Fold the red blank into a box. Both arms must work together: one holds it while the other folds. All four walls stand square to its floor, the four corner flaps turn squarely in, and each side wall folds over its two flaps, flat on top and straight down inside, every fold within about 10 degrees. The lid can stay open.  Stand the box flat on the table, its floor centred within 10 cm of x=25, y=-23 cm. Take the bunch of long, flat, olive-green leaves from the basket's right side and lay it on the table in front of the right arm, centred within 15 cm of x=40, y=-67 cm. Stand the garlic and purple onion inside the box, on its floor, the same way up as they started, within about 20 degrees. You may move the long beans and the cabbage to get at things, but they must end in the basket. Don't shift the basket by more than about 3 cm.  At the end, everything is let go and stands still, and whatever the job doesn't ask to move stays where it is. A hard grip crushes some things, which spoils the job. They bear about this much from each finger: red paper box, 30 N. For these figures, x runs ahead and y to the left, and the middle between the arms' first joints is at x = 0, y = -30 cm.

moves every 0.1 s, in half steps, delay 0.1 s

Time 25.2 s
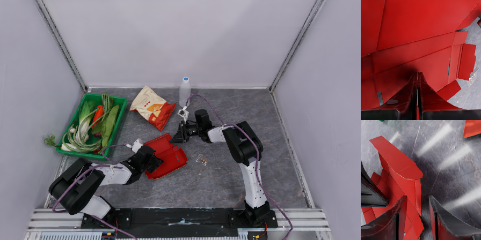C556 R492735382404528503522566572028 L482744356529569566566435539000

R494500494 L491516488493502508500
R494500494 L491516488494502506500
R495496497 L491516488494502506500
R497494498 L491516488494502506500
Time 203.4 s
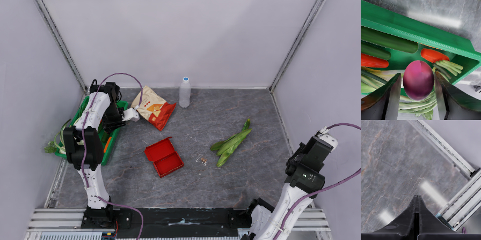C556 R613680329553565554573498431000 L422716381501600499528499404040

L578498455507472500490
L562492469510476499490
L563492477513476498490
L564494475513476498490
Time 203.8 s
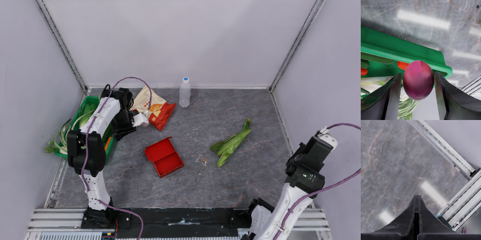C556 R613680329553565554573498431000 L434717372500600496535496406040

L573498467511476497490
L564496475511480497490
L568496475513478498490
L569496473513476498490
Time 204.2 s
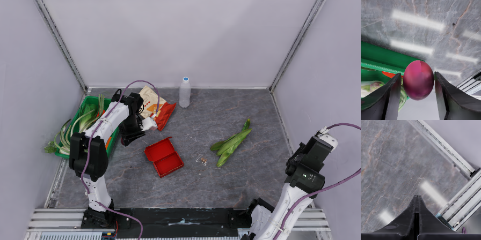C556 R613680329553565554573498431000 L443718366499600496540496408040

L576500466511474497490
L564496475511478497490
L565498476511478497490
L566498474512478495490
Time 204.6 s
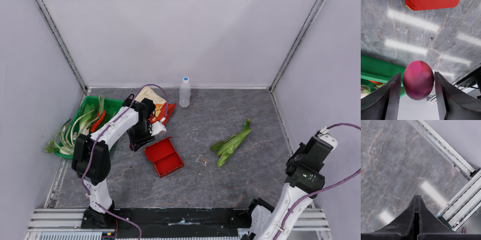C556 R613680329553565554573498431000 L454719360498600496545497411040

L578500467512478495490
L565498473512482495490
L571498479510484494490
L573502483510486494490
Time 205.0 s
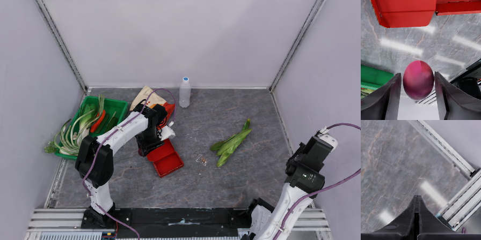C556 R613680329553565554573498431000 L464720354497600496549498413040

L579506484510488494490
L593512492508492495490
L597520504506492497490
L593524516506492497490
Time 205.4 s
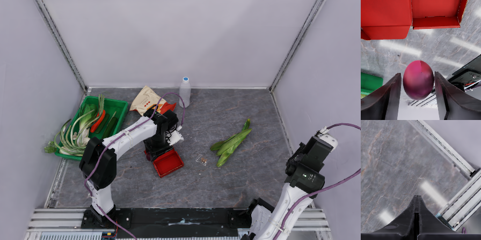C556 R613680329553565554573498431000 L474720349497600497550499413040

L579522519506494497490
L567516521508494495490
L556510526509494493490
L548510526509496493490
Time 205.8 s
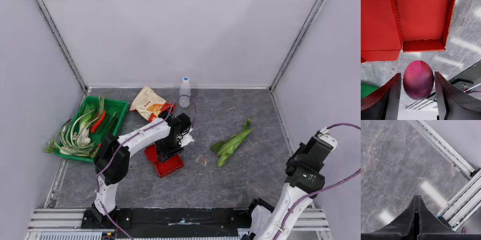C556 R613680329553565554573498431000 L484724350496600497549499413040

L542510523508496495490
L540510519508496495490
L539508521508496495490
L535506519506498494490
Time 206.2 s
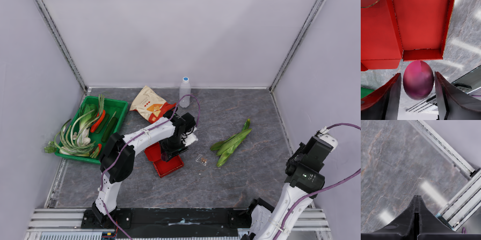C556 R613680329553565554573498431000 L488725351497600497549499413040

L535506519506498494490
L532506517506498494490
L527506514506498494490
L522504510505496496490
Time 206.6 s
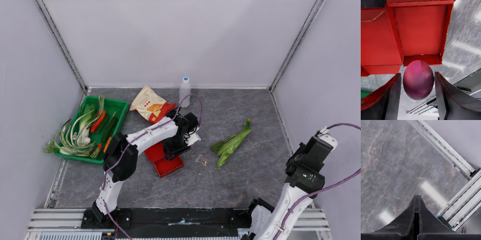C556 R613680329553565554573498431000 L491726352497600498548499412040

L519502511505496496490
L518502513505496496490
L517502510505496496490
L517502510505496496490
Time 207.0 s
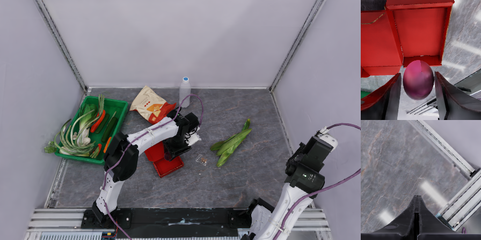C556 R613680329553565554573498431000 L492726353497600498548500412040

L514502508505496496490
L511502509505498496490
L508502507
L506502506
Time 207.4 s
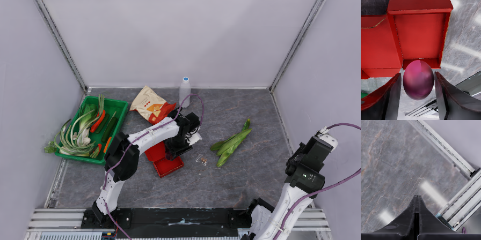C556 R613680329553565554573498431000 L493726353499600499549500413040

L502502504
hold
hold
hold
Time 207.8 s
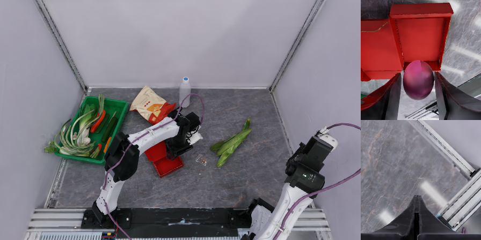C556 R613680329553565554573498431000 L494726354500600500550500413040

hold
L508524502500500500490
L518542506503500499490
L522556506
L521558503503500499490
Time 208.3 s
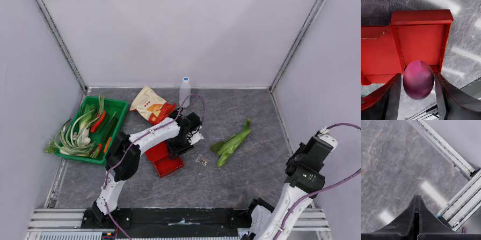C556 R613680329553565554573498431000 L496728355501600501549501413040

L512546503
L506538501
L500532500
L495532497498498503490
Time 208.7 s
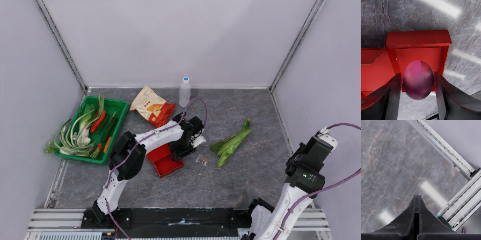C556 R613680329553565554573498431000 L499735355502600502549501413040

L493532496
L493528496
L490528494
L489534491497498505490
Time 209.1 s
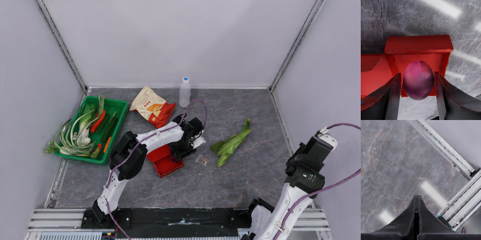C556 R613680329553565554573498431000 L499737355502600502549501413040

L489534491494498506490
L491528495
L493516496
L493508496
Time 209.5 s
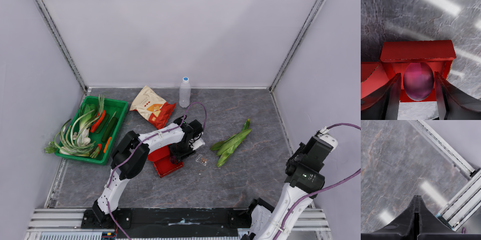C556 R613680329553565554573498431000 L498740355500600501550501413039

L493506496
L493506496499500502514
L493504496499500502512
L493504496499500502510
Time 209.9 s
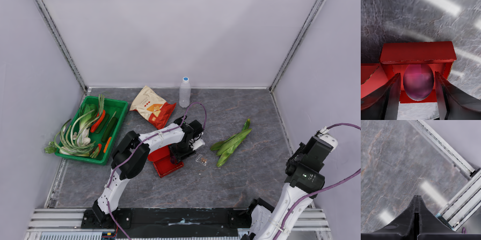C556 R613680329553565554573498431000 L498741355500600501550501413046

L495502497
hold
hold
hold
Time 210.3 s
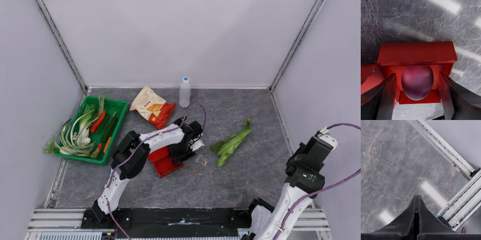C556 R613680329553565554573498431000 L497742354499600500550500413051

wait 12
L491468492496500502500
L481438484493502508500
L481416496496512502500
L491398511503520495500
L468404518505526491500
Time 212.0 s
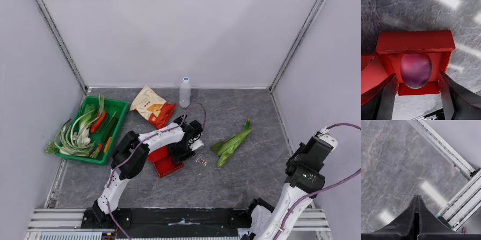C556 R613680329553565554573498431000 L496737353497600498548500413051

L440420518504528493500
L416438516500528496500
L400456513496524500500
L397466509495526501500
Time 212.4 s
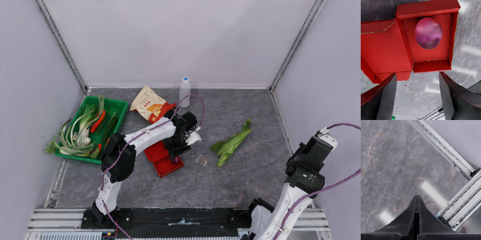C556 R613680329553565554573498431000 L490725356502600503539502408051

L402468505493526500500
L427474501494524499500
L429472502495524497500
L425472502495524497500
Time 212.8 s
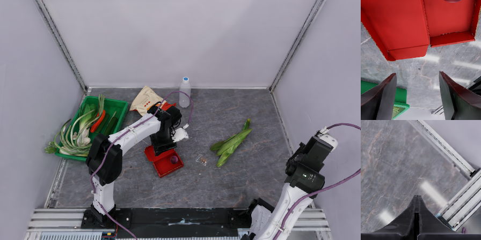C556 R613680329553565554573498431000 L476721358502600502532501405051

L413472502493526496500
L429476502493520496500
L429474502495522497500
L429476502493526496500
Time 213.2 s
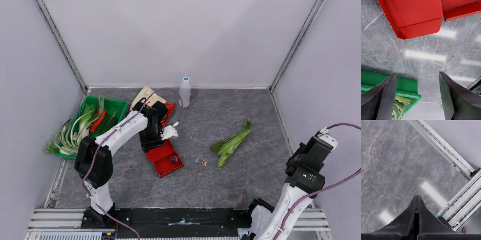C556 R613680329553565554573498431000 L464717361503600502526501403051

L416474504493526496500
L432478501493522496500
L432480501495522497500
L432484501495526497500
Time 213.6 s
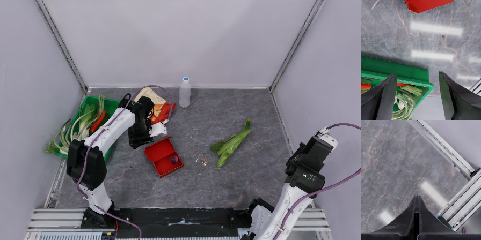C556 R613680329553565554573498431000 L453713363505600503519502402051

L419484508497526498500
L429486507497522498500
L430490508497526498500
L430496508496530500500
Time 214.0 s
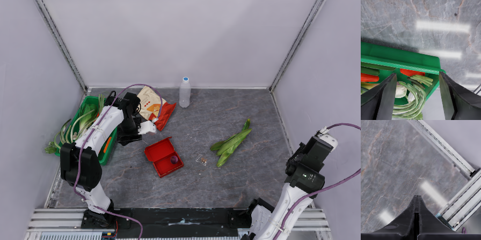C556 R613680329553565554573498431000 L442711366505600504512503401051

L416498513495530501500
L437500509496524500500
L437502509495526501500
L434506510495528501500
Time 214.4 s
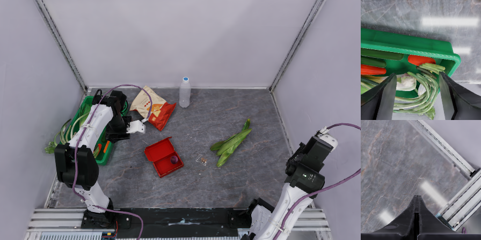C556 R613680329553565554573498431000 L431711369505600504504503400051

L415510515494530503500
L431510510494524503500
L434512514492526505500
L433516519492528505500
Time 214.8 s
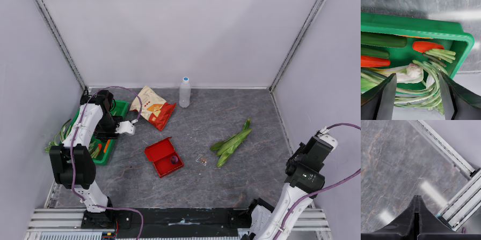C556 R613680329553565554573498431000 L420711370504600504495504400051

L422518521492528505500
L428514520494522503500
L439510520495516501500
L454508519495512501500
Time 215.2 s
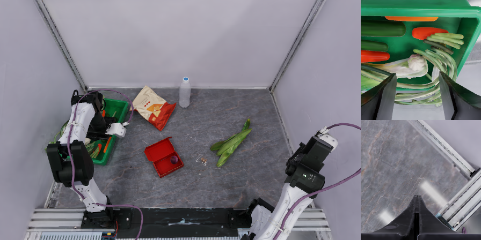C556 R613680329553565554573498431000 L410713372502600501487501401051

L456510516495506501500
L456510511495504501500
L463510508
L469506509
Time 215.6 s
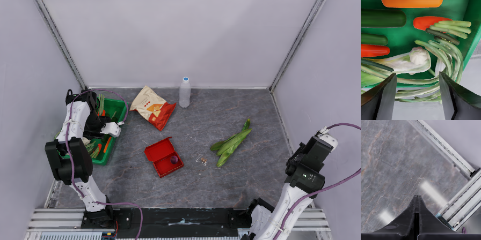C556 R613680329553565554573498431000 L404714373502600501486501401051

L472508509496502500500
L473508510
L472508509
L472508509
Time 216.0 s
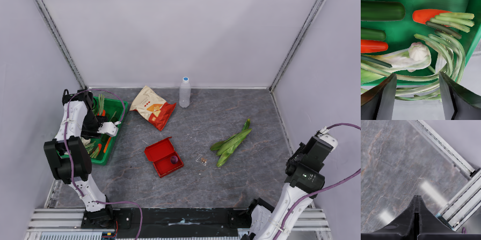C556 R613680329553565554573498431000 L401714374501600501486501401051

L479506508
L484506507
L490508506
L490508506
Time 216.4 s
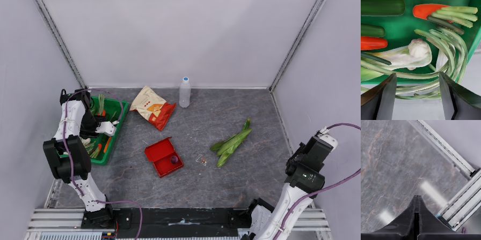C556 R613680329553565554573498431000 L399714374501600501486501401051

L491506504
L492506502
L496504500
hold
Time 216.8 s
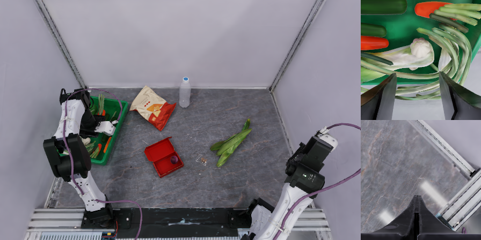C556 R613680329553565554573498431000 L398715375502600500485501401051

L500500496
L500500496
L500500496
hold
